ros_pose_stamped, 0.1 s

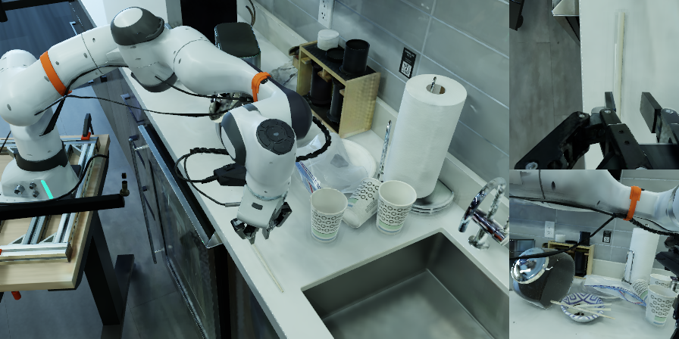R 566 -336 70, -7 20 -98, 93 36 1, 32. Camera 506 -1091 921, 5 76 -65, 100 -6 0
pose: {position: {x: 0.5657, y: -0.3356, z: 0.0695}, orientation: {x: -0.563, y: -0.820, z: -0.062, w: 0.084}}
gripper: {position: 0.0320}

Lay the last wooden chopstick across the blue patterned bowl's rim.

pose: {position: {x: 0.5709, y: -0.3398, z: 0.0407}, orientation: {x: -0.562, y: -0.821, z: -0.057, w: 0.087}}
gripper: {position: 0.0311}
